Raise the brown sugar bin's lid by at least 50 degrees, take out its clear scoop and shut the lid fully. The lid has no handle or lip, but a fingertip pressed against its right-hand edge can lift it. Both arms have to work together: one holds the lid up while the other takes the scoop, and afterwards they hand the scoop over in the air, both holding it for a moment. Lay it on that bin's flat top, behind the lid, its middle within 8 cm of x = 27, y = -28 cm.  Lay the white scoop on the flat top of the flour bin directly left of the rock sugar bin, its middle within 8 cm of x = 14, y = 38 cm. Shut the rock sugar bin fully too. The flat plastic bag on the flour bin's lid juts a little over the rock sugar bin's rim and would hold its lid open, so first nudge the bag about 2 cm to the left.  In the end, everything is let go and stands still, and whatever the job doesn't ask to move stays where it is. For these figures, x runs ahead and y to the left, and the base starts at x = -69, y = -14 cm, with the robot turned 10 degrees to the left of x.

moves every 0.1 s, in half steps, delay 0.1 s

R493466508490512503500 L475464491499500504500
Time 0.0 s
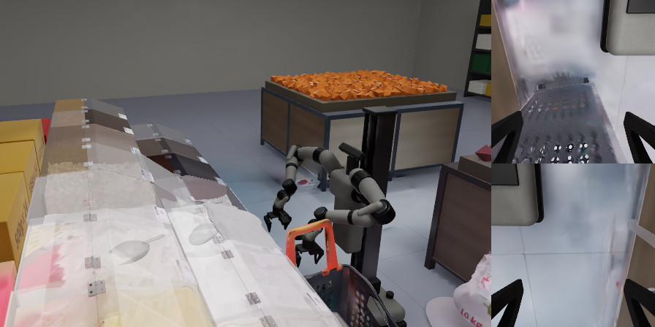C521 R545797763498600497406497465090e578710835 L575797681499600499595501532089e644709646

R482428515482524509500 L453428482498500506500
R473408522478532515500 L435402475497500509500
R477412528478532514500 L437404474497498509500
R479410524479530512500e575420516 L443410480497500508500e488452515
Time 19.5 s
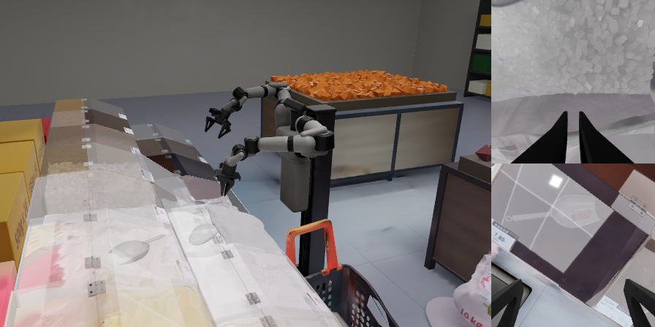C521 R459669786450577460421479558090e553625850 L480699661478598498596522517010e580638658

L489506536509540504506
L488508538509542505506
L487510540509542505506
L487508540509542505500
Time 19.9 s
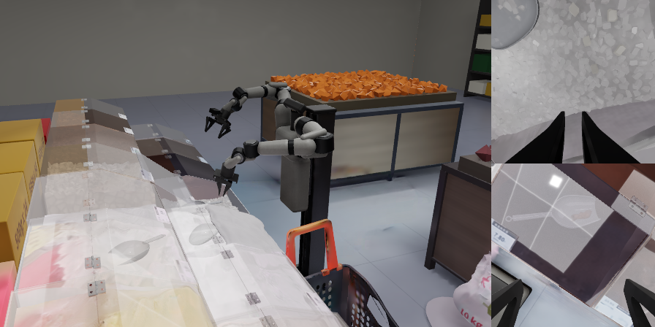C521 R459669786450577460421479558090e553625850 L477701665475597509596525492015e580640657

L487506540509542505500
L488508544509544504500
L486508542509544504505
L486508544509544505505
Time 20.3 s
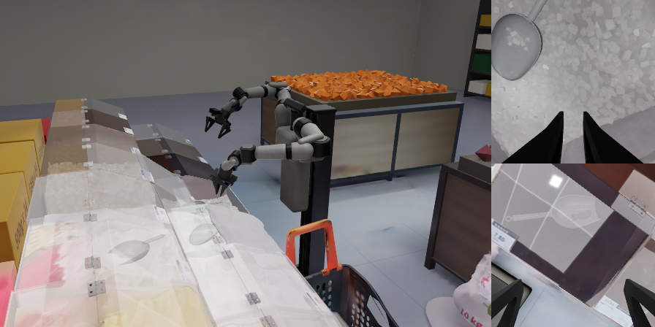C521 R459669786450577460421479558090e553625850 L474702670474595519590531468018e576643655

L488508544507542505506
L489508545507544503500
L488506544509544504505
L489508541507544503500
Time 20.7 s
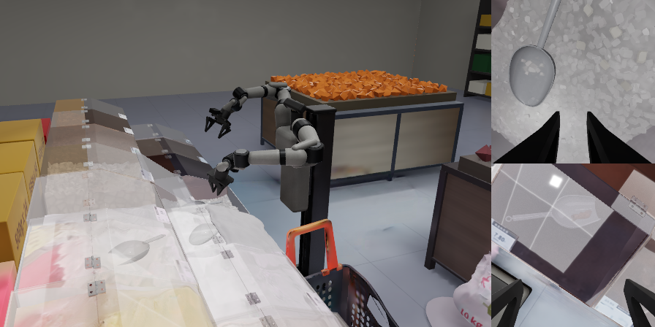C521 R459669786450577460421479558090e553625850 L471702675476592530576537446024e569649654

L491510541507544505500
L490508543507544505500
L490506543507544505505
L488506543507544505505
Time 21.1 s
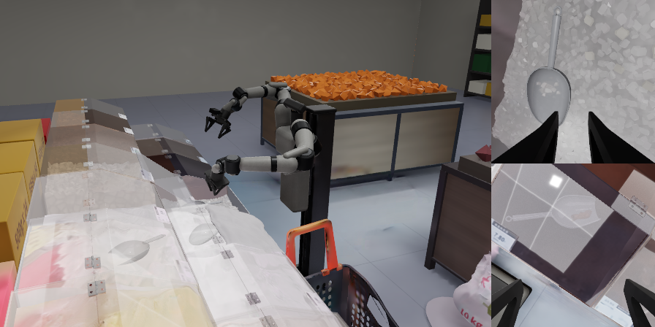C521 R459669786450577460421479558090e553625850 L468704679482590539557542430027e560656654

L489514545505532504500
L491520546504518501500
L496522539502512501500
L496514533504508501500
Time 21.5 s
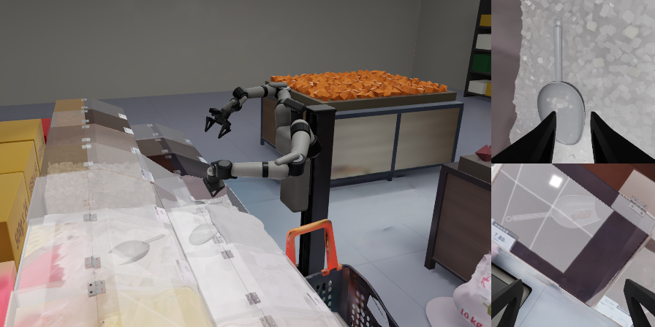C521 R459669786450577460421479558090e553625850 L466708684487589543545544422030e552662656

L497508531504508501500
L498504529502508501500
L498504527502508501500
L500502523502506501500
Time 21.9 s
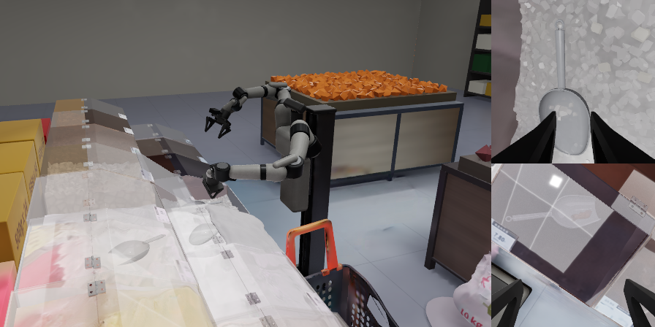C521 R459669786450577460421479558090e553625850 L465711687487589544543544422030e551664656

L500502522502506501500
L498502523502506501500
L497500525504508501500
L500498522504506501500
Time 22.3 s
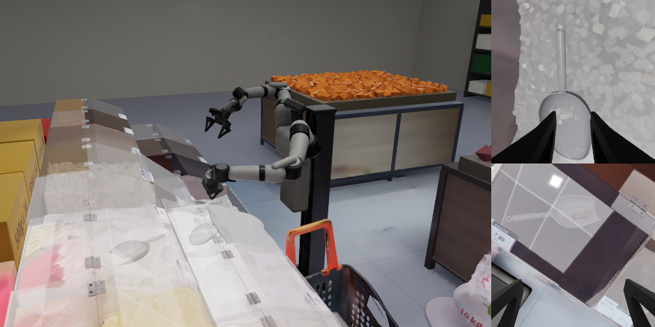C521 R459669786450577460421479558090e553625850 L464713688488589544543544421030e550665657

L503496516
L503496514
L503494514
L503494516
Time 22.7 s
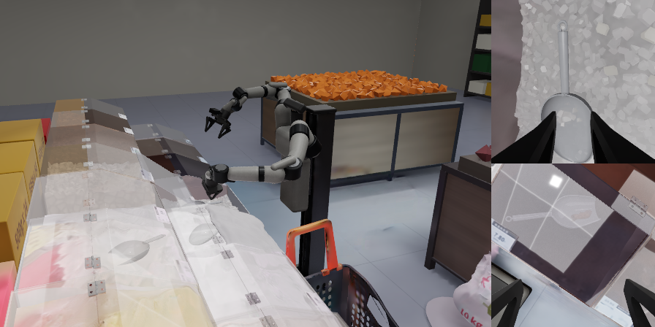C521 R459669786450577460421479558090e553625850 L464713689488589544542545421030e550666657

L503492514
L503494510
L502496507
L502496505
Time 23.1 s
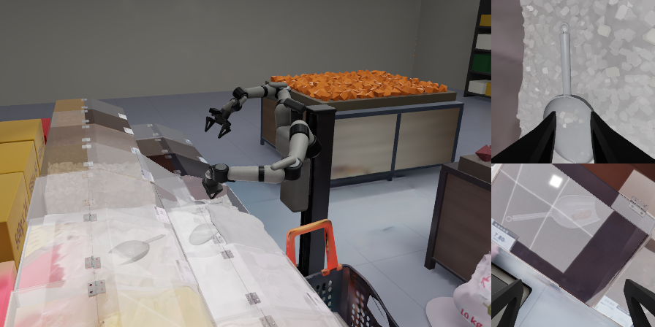C521 R459669786450577460421479558090e553625850 L464713690488589545541545421030e550666657

L501498503
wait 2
L494522517502498501500
L487548529504496500500
L491540524
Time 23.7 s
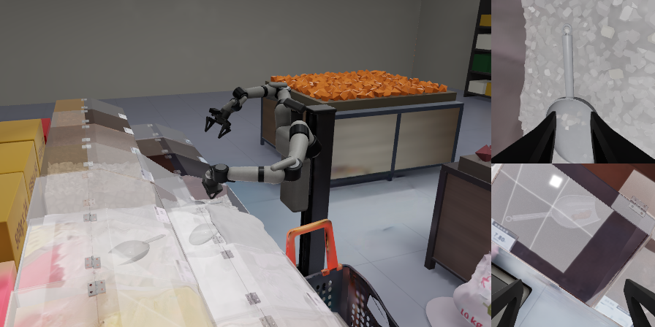C521 R459669786450577460421479558090e553625850 L464715692488588545541546421030e549668657

L492536521
L486530520503496503500
L487536523504496501500
L494526515
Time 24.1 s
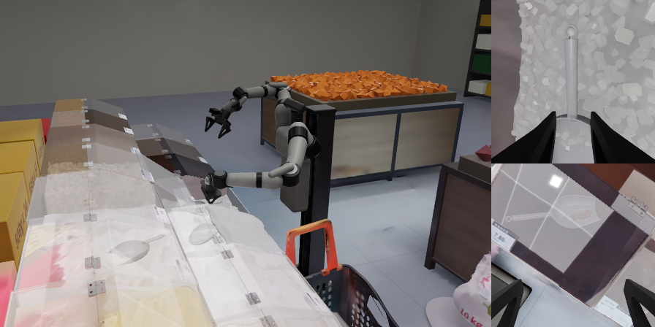C521 R459669786450577460421479558090e553625850 L462723697487587547542548423030e548674658

L492516510
L492514510501498503500
L492516510
L495516509
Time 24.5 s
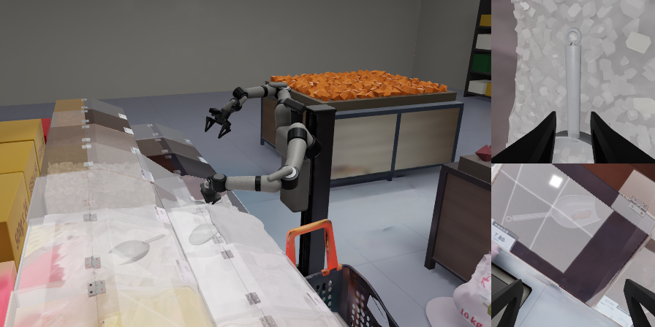C521 R459669786450577460421479558090e553625850 L461727699487587548542549424030e547677659

L493506506
L492502504
L493504502
L494506504
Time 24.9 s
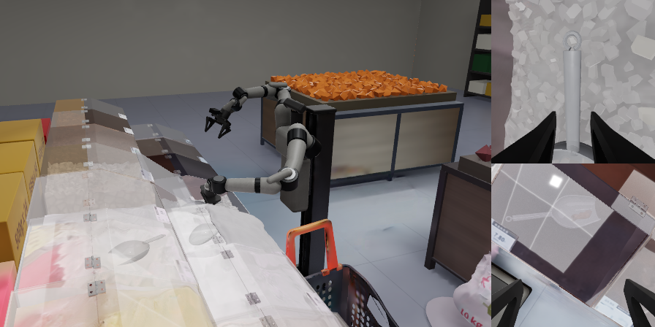C521 R459669786450577460421479558090e553625850 L461729701487587548542549424030e547679659

L495508502
L495508502
L495506502
L496502500500496500470
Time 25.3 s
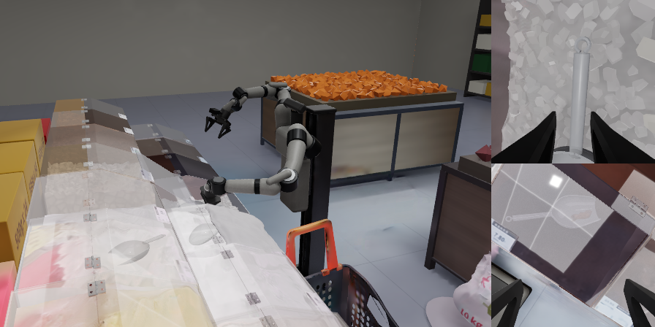C521 R459669786450577460421479558090e553625850 L461731701487587548542549424030e547680659

L496498499500496500470
L496498499500498500483
L497498497500498500487
L499498497500500500487
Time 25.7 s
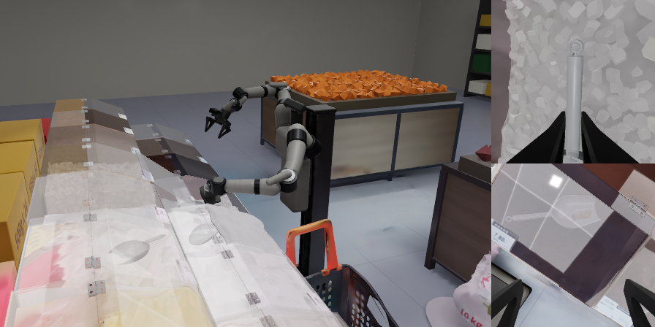C521 R459669786450577460421479558090e553625850 L460731702487587548543549424014e547680660

L499498497500500500487
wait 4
L509472504
L521448508
L527430508
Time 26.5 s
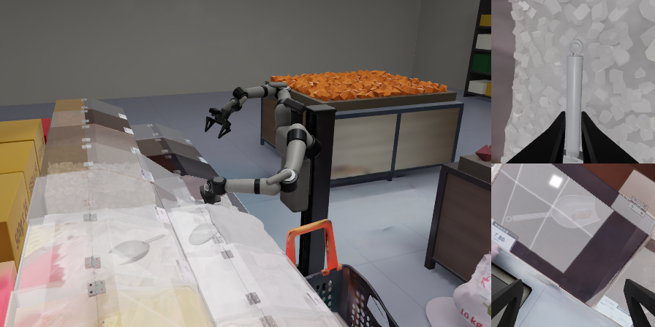C521 R459669786450577460421479558090e553625850 L461729703487586550543550425014e547679659

L526432499
L544438504
L557436507
L555422495
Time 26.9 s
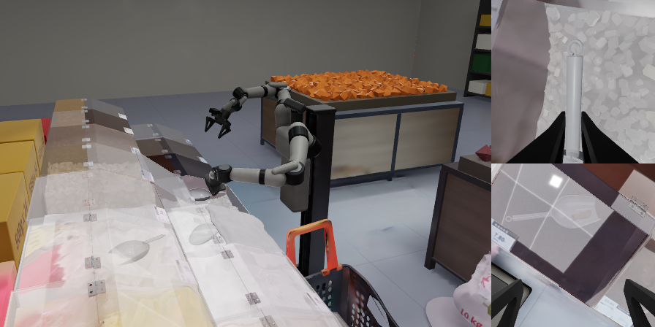C521 R459669786450577460421479558090e553625850 L467716706486586550542550425014e554669655

L542410479
L523398462496496500490
L512396451
L501410434497484501490
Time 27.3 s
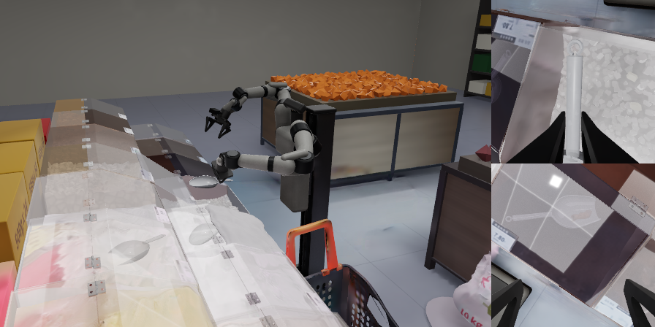C521 R459669786450577460421479558090e553625850 L474698702487586550543550425014e562657653

L493426423497470503490
L493458423497462501490
L490476426498460499490
L489486432500460500490
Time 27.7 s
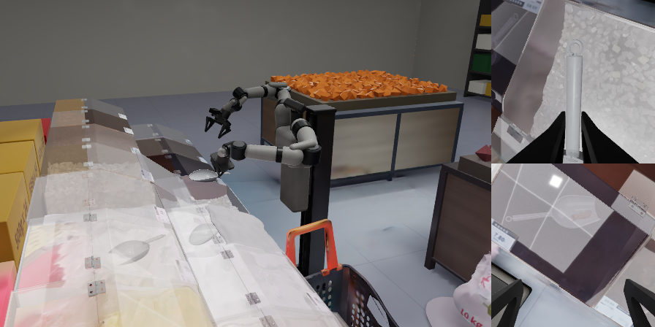C521 R459669786450577460421479558090e553625850 L473687688477586545557550435014e568649654

L490484434499462502490
L492484435499462502490
L491488433497460501490
L493490433498460499490
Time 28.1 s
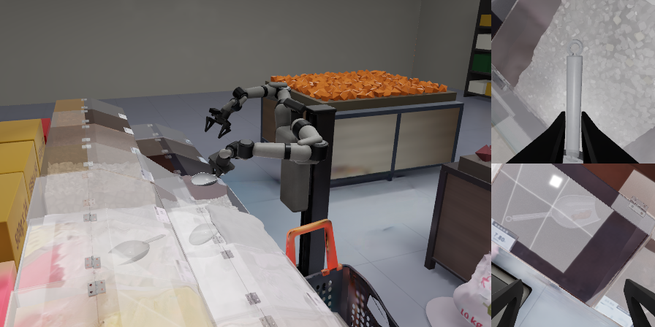C521 R459669786450577460421479558090e553625850 L470684675464586537572551453014e574645654

L492490435498462499490
L492486435500462500490
L492486435500460500490
L491488433499460502490
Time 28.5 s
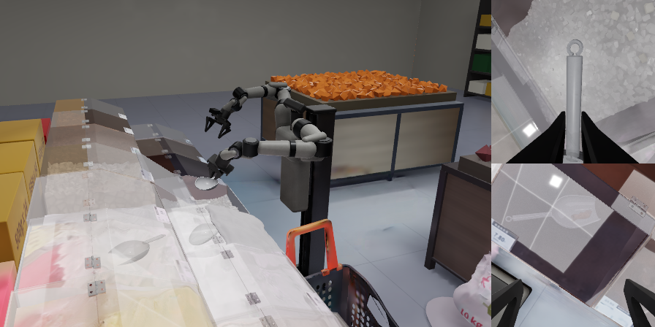C521 R459669786450577460421479558090e553625850 L468683662456586526583550474014e578642655

L490486434499460502490
L492488435500460500490
L493488433500460500490
L491486433499462502490
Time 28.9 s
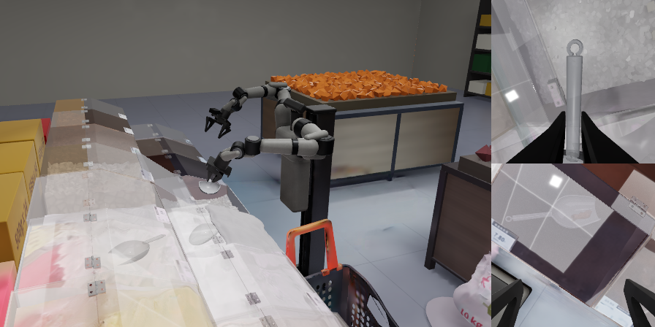C521 R459669786450577460421479558090e553625850 L465681649450586513586550498014e580641656

L490488434499462502490
L490488436498462499490
L488488442500462500490
L485490439500462500490
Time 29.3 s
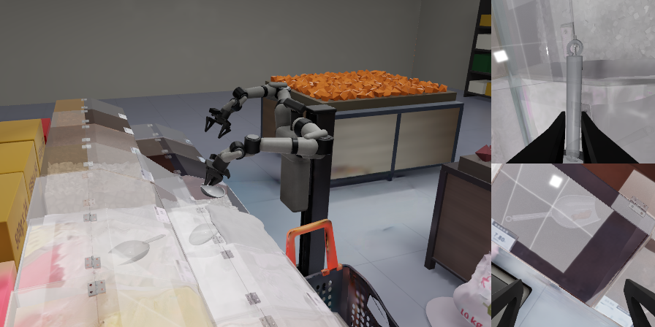C521 R459669786450577460421479558090e553625850 L464679634448586498583551523014e578641656

L482490434500464500490
L487494461500478500490
L477500466500488500490
L466506455498490499490
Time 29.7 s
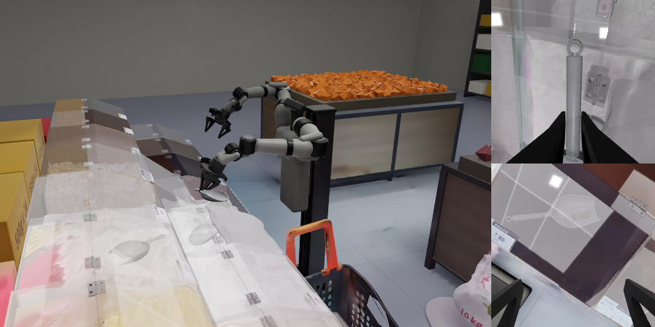C521 R458669786450577460421479558090e553625850 L461679622450585487576551540014e573643655

L463512450500488500490
L462528460
L455530460
L461528466
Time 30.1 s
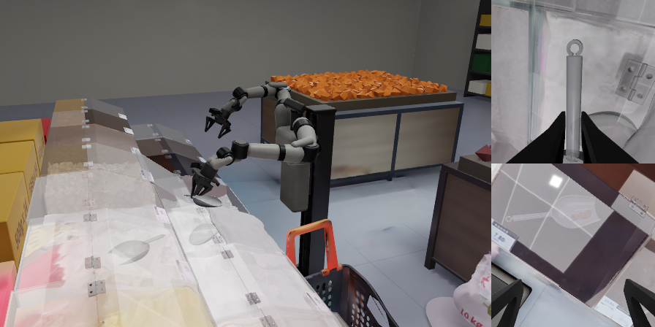C521 R458669786450577460421479558090e553625850 L454681611450585482573553544014e563648655

L466530477
L468526484
L473524481
L478520490
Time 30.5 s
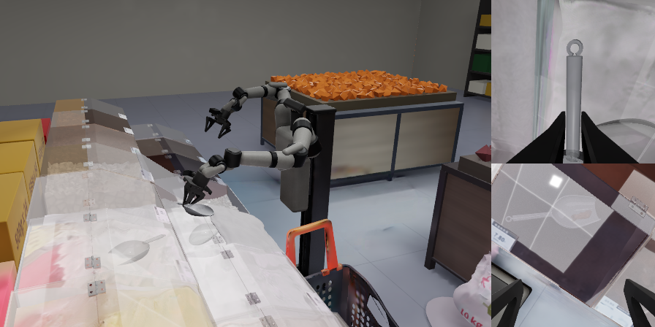C521 R458669786450577460421479558090e553625850 L448686604450585483573552544014e553653657

L487520500
L494518504
L497518501
L498512499
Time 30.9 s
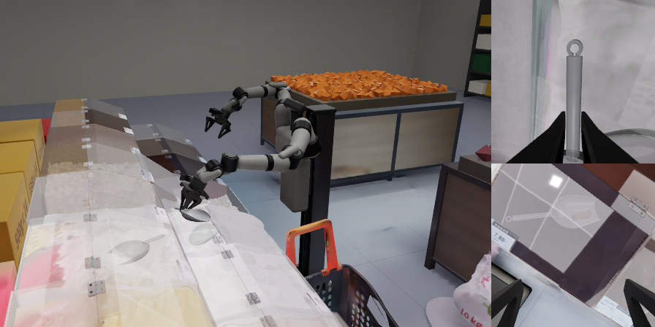C521 R458669786450577460421479558090e553625850 L446690603450585484574551544014e549655658

L498508499
L498504499
L498506499
L500508500
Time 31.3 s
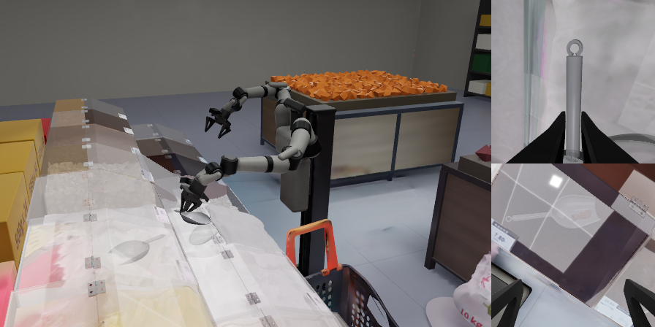C521 R458669786450577460421479558090e553625850 L446693603451585484574551545014e549656658

L499508502
L499506502
L499504502
hold
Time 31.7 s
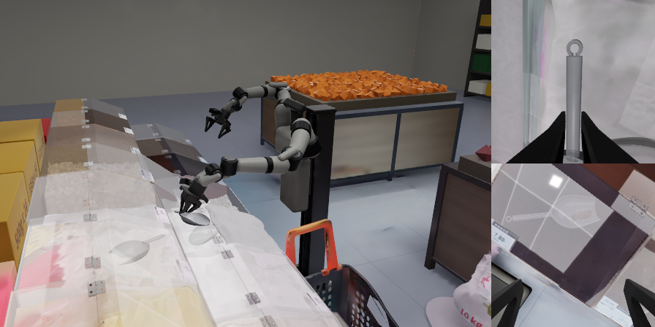C521 R458669786450577460421479558090e553625850 L445693603450585484573552544014e549656658

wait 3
L502502501501500498514
L502502501501500498514
L502502501501500498512
L500494500
L500492500
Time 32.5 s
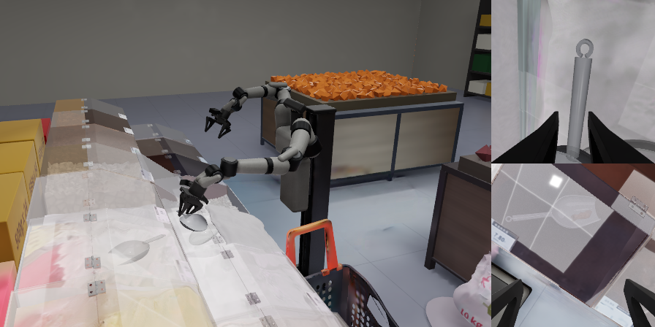C521 R458669786450577460421479558090e553625850 L445695603450585484574551544026e549657657

L500494500
L500496500
R472502462 L516470504
R443506423 L531448509
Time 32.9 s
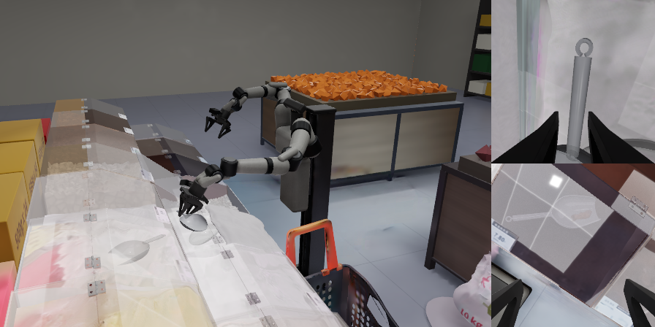C521 R458669786449577461422479559090e550626849 L445695603451586484574551544026e550656657

R429512394 L562432512
R435518394 L590434504
R433512398 L609446500
R435510394 L610450498497496503500
